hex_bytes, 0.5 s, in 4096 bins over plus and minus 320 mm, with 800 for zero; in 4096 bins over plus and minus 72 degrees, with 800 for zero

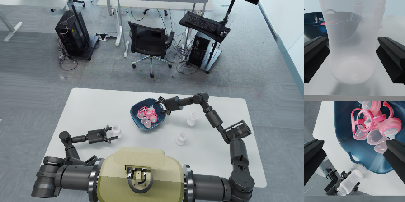R 56 1087 627, -65 72 25, 51 65 -56, 75. L -258 1190 467, 96 16 25, 25 -1 -97, 63. Camera 1289, 0 85 53, 100 -1 0

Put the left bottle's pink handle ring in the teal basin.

8008008008008008000007927FA8118027FB8003CE
